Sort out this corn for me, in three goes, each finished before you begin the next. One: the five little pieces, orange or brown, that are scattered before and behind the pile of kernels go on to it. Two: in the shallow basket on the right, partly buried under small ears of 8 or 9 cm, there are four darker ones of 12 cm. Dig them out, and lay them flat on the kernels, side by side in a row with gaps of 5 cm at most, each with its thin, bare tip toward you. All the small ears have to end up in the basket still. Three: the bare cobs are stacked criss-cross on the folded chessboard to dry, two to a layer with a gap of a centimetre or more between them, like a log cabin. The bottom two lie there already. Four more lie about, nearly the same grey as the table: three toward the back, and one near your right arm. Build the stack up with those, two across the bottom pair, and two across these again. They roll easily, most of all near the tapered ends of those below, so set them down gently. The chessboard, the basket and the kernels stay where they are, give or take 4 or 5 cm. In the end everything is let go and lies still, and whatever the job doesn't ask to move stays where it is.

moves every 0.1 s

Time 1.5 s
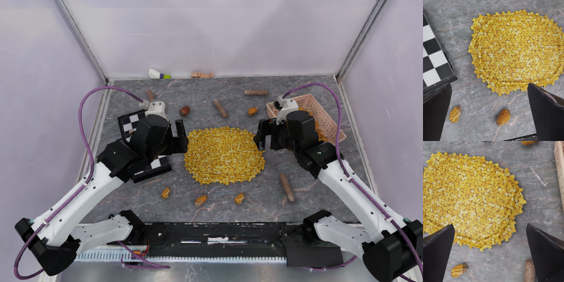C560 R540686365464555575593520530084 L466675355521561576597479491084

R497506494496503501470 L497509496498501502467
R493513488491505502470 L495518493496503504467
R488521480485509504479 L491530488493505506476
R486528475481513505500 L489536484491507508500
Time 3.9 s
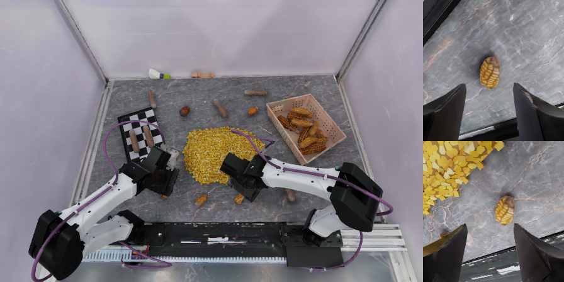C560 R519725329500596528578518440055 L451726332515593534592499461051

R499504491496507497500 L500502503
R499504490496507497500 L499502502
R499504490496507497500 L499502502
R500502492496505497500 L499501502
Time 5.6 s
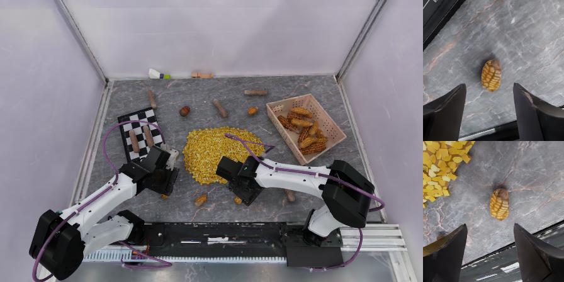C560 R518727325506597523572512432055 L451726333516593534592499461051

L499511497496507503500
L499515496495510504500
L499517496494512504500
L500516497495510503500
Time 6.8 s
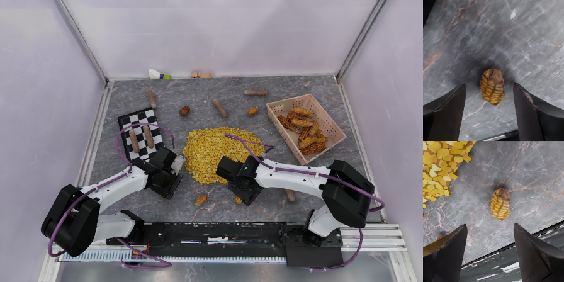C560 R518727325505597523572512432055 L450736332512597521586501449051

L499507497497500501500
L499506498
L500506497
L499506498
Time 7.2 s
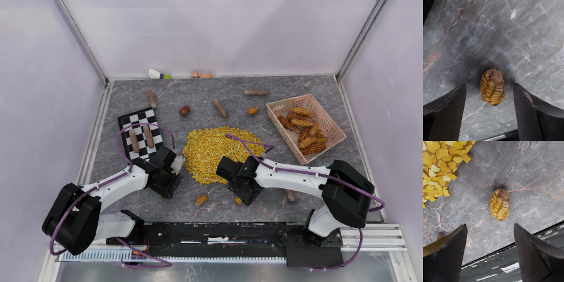C560 R518727325505597523572512432055 L450736332512597520586500449051

L499506498
L499506498499500501460
L499506498499500501460
L499506497498500502470
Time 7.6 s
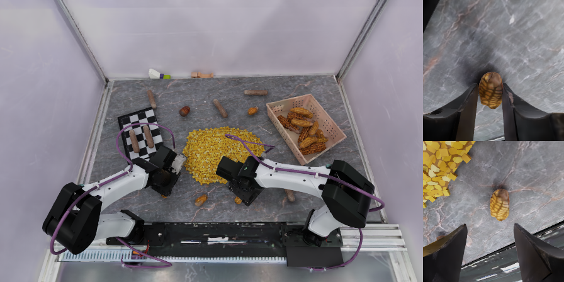C560 R518727325505597523572512432055 L451736332513597521586500449024

L497506494497500502486
L497506494497500502486
L498506494497500502486
L497497494497500502490
L497488494497500502490
L501476499497494502490
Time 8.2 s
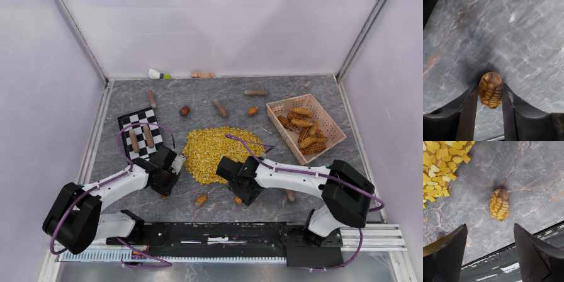C560 R518727325505597523572512432055 L450736332512597519586500449024

L506465504497488502490
L516461518499481501490
L521466524499477501490
L523478524497474502490
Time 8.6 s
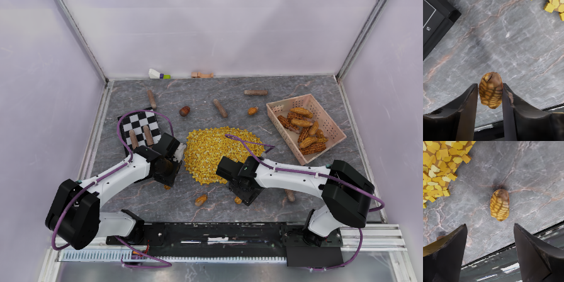C560 R518727325505597523572512432055 L455726339510597521593498463024

L524484524496472503490
L525486526498471503490
L527485530500471502490
L527487531501471502490
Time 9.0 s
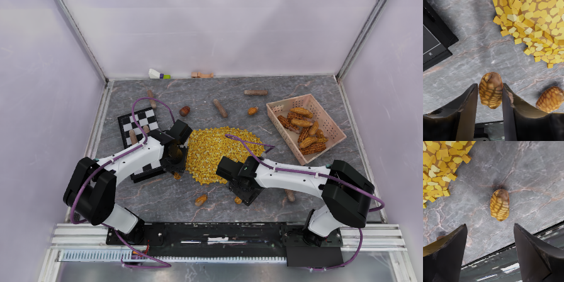C560 R518727325505597523572512432055 L463724348504598520599499486024

L527488531501470502490
L527492530501471502490
L527494529502471502490
L524501526502473503490
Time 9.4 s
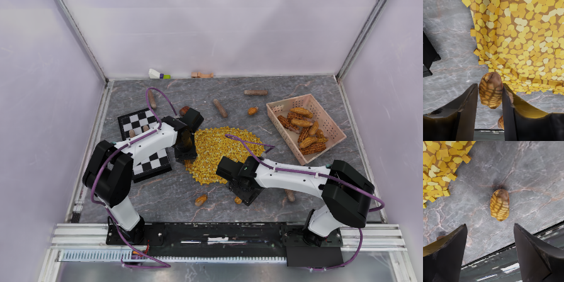C560 R518727325506597523572512432055 L472723359499598521599498512024

L520504522502475503490
L513503514502481503490
L508505508502483503490
L506505505503486502490
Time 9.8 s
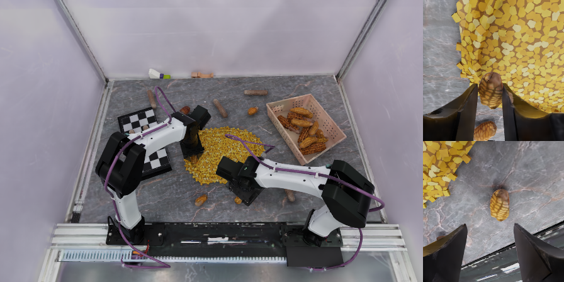C560 R518727325506597523572512432055 L476727363494598520596500529024

L506507506503487502490
L506504505503491502490
L505504505503494502490
L505503504503496502490
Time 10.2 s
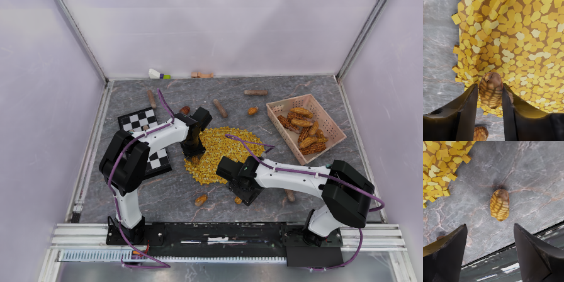C560 R518727325506597523572512432055 L477730364492598519593500537024

L504504504504497502490
L504505503503497502490
L503506501503498502490
L501508499502498502490
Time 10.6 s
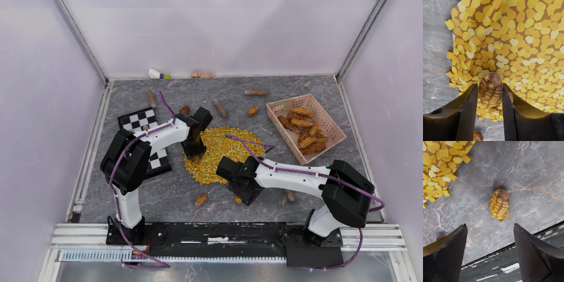C560 R518727325506597523572512432055 L478731365493598521592498538024

L500508498501499503490
L500506497501499503490
L500504497501499503490
L500502497501499503490
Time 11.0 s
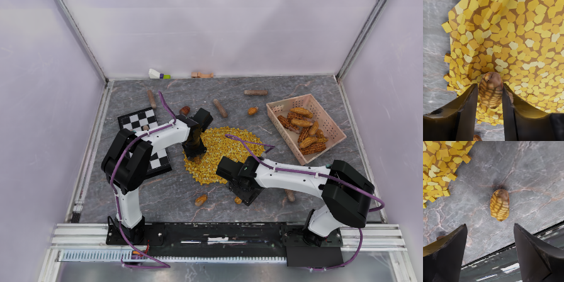C560 R518727325506597523572512432055 L478732365493598521592498539024

L499501496501499503490
L499501496501499503490
L499501496500499503490
L499500497
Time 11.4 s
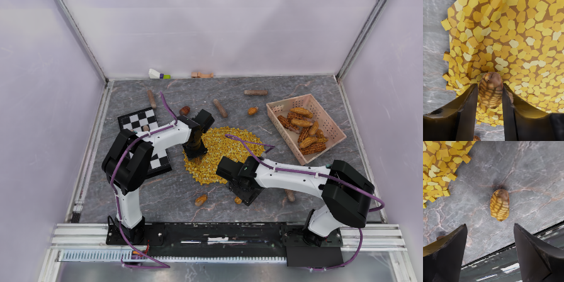C560 R518727325506597523572512432055 L478732365492597522592499539024

L498500499
L497500499
L498500499
L498500498
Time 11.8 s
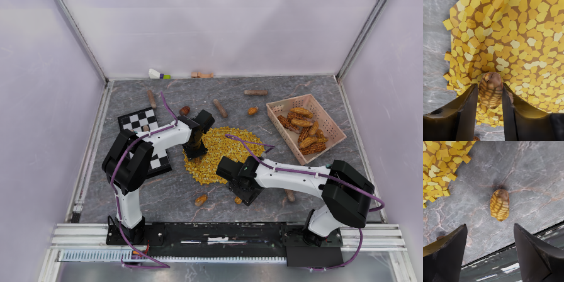C560 R518727325506597523572512432055 L478732365491597522592500540024

hold
hold
hold
hold
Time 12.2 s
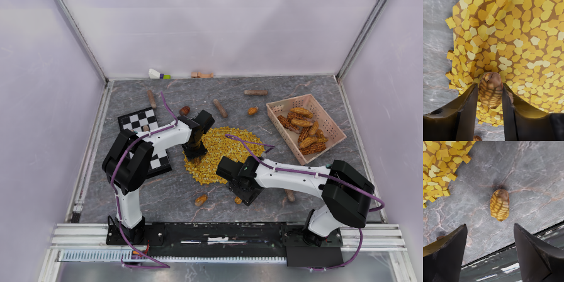C560 R518727325506597523572512432055 L477733364490597521592501540024

hold
R502505500499500499500 L501499501500501500514
R504510500498500497500 L501499501500501500513
R505515500498500495500 L501499501500501500511
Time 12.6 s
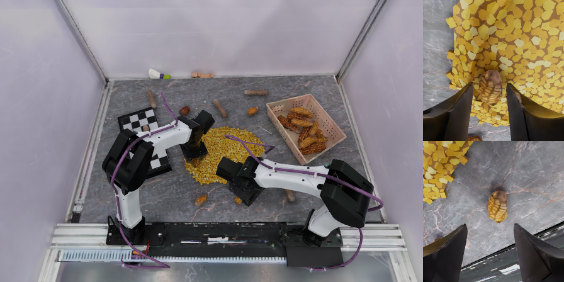C560 R519728325506597522573511432055 L477733364490597521592501540035

R505517500497499495500 L502499502
R503516501497499495500 L502498502
R502514501498500496500 L502498502
R500511501498500497500 L502487502
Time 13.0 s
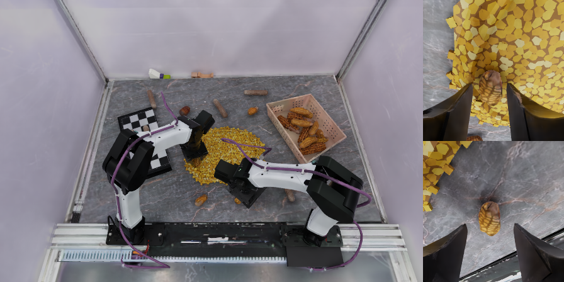C560 R520734324514597518573503432055 L477733364490597521592501540036

R499508502 L501477502
R499506503499500499500 L501464501501501499500
R499505502 L500455500501502498500
R499506502499500499500 L504449503503508496500
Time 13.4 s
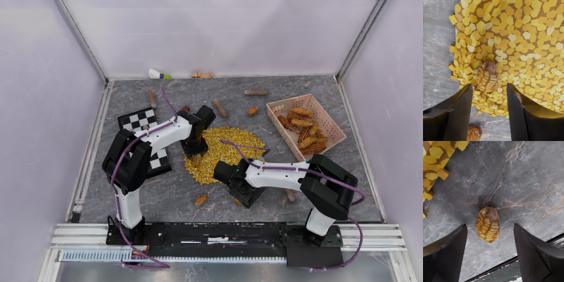C560 R521736324515597517573501432055 L478728365489597520592502539036

R499506502 L508445506505515493500
R500506502499500498500 L518453514506520491520
R500506501 L526464519506523491521
R500506501 L531478525506524491515
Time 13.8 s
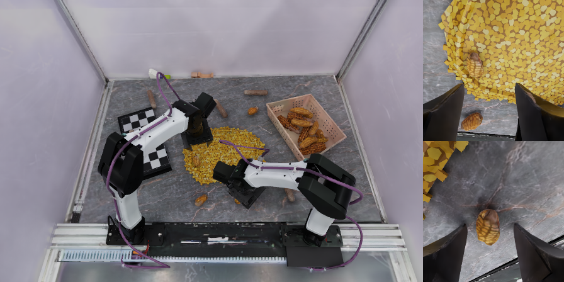C560 R521737324516597517573500432055 L483713371500596528597493524056

R500506502 L534490528506524492500
R500506502 L536504529506524493500
R500506502 L539508532508525492500
R500506502499500499460 L542506536510525490500
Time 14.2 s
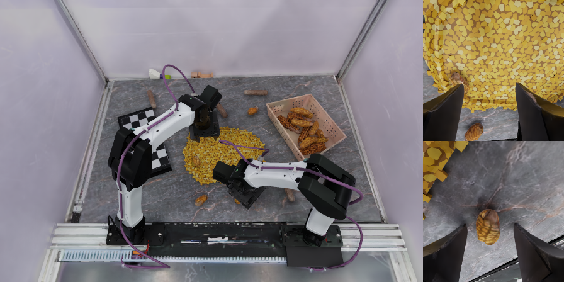C560 R521737324516597517574499432049 L491714378510595530599489503056

R500506502499500499460 L544502539513525489500
R500506502499501499465 L546500541515524489500
R500506501499501499485 L546500541516524489500
R500505501499501499485 L547500540516524489500
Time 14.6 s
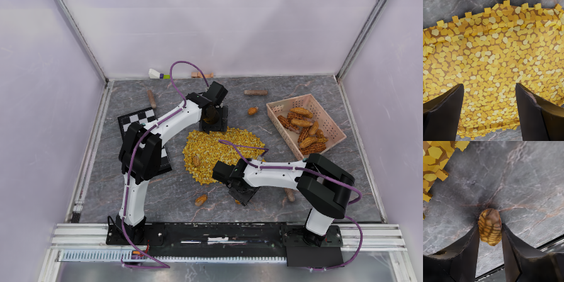C560 R521737324517597516574499433025 L500717387520592534598484485056

R501506501499501499485 L548499540517524489500
R501506501 L549498540518524490500
R501506501 L549497540519524490500
R501496501 L549496540520523490500
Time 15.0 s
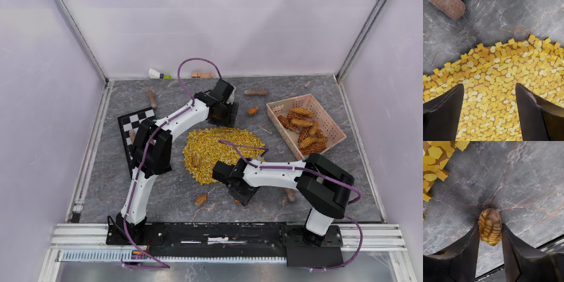C560 R521737324517597516574498433025 L511721398533585540591483462056

R501487501 L549496540520523490500
R501474504500505500490 L549495540521522490500
R501462507500508500490 L550494540522522490500
R502458520500514501490 L549494539523522491500
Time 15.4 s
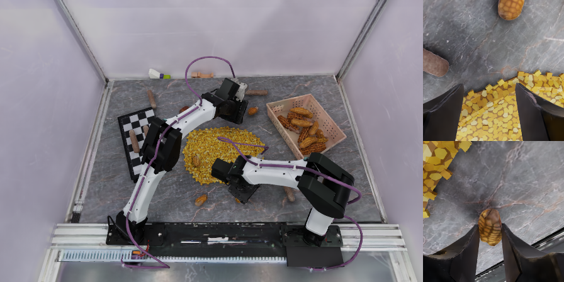C560 R520733325519597515572497431025 L521725409544578545582486444056

R505460529501518502490 L549492539524522491500
R509468536501521502490 L549491539524521491500
R510476537500521501490 L548490538524520491500
R508484537500520501490 L544488533523518491500
